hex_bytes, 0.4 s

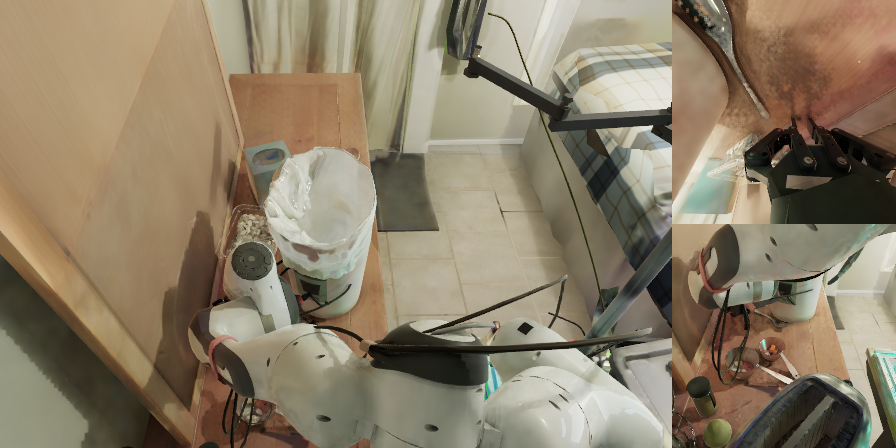R -218 925 604, -22 90 36, -82 3 -58, 25. Camera 941, 0 74 67, 100 0 0

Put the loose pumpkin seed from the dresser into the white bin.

800803805800800800BA9
